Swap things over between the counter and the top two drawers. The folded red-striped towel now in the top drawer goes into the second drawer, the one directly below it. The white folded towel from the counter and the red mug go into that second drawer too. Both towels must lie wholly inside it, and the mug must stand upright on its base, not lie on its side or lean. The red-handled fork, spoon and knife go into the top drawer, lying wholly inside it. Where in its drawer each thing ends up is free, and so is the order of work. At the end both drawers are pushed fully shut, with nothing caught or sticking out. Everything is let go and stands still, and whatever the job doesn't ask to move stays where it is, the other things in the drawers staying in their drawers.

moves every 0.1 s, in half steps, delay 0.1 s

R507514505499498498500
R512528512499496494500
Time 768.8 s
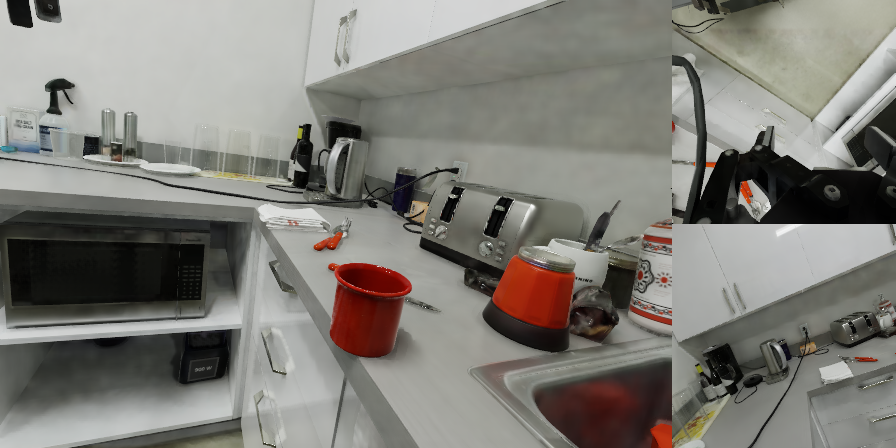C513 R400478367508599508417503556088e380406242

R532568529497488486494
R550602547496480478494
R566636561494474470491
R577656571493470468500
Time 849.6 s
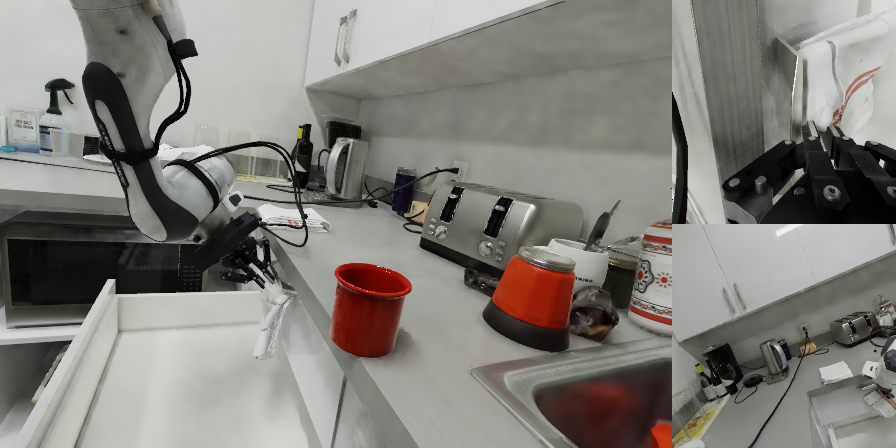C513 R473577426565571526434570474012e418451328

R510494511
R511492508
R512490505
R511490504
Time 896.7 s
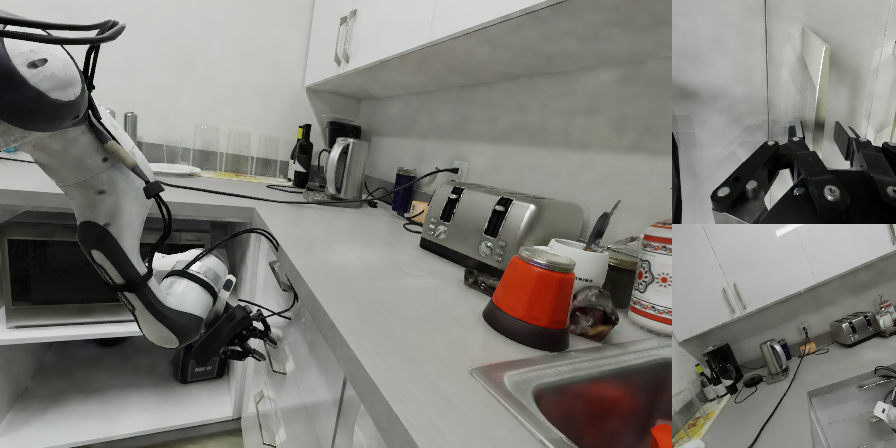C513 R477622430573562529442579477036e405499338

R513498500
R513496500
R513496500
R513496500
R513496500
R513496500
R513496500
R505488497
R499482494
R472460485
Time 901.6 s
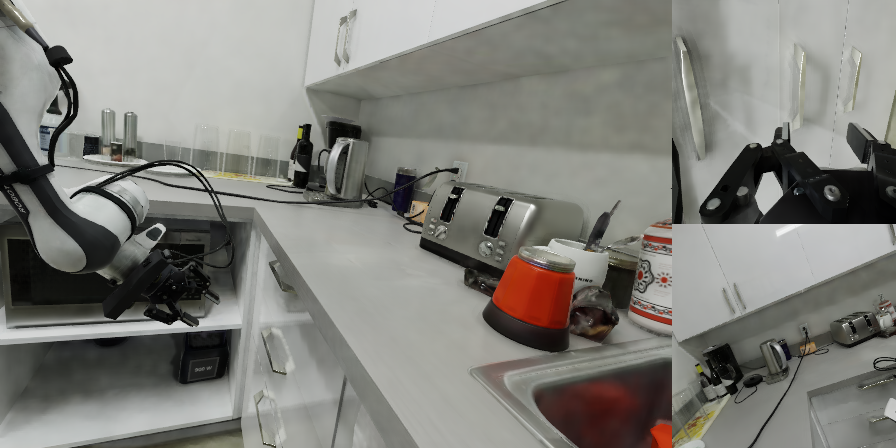C513 R444594416574561529443579478060e377460335

hold
hold
hold
hold
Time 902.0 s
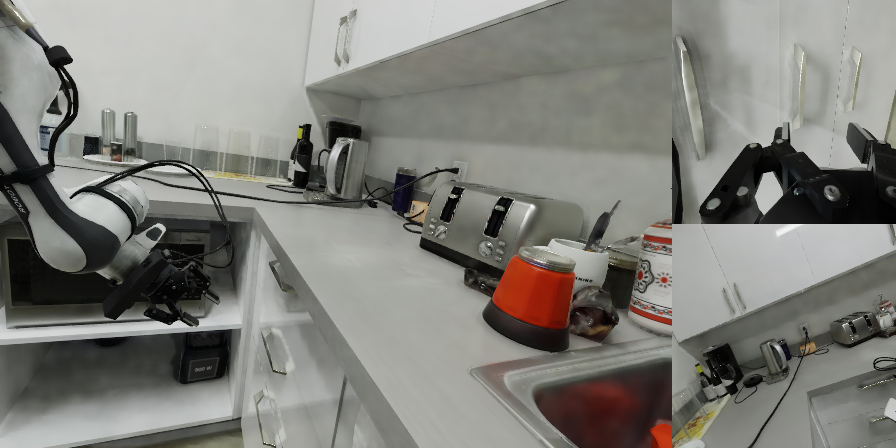C513 R444594416574561529443579478060e377460335

hold
hold
hold
hold
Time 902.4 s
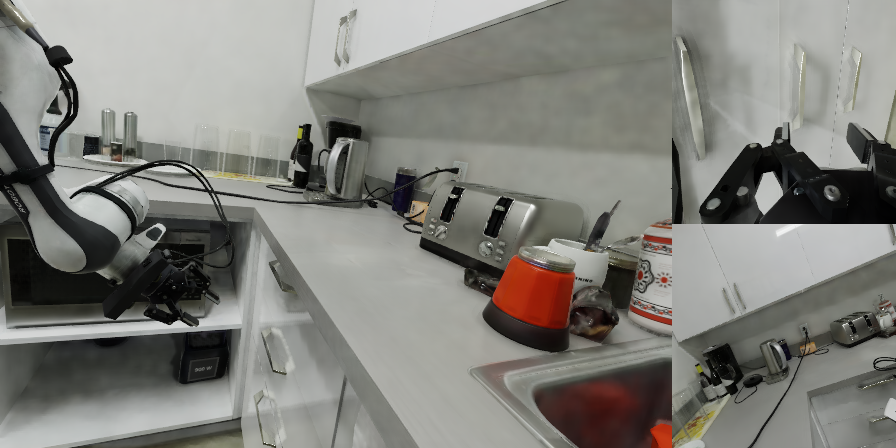C513 R444594416574561529443579478060e377460335

done
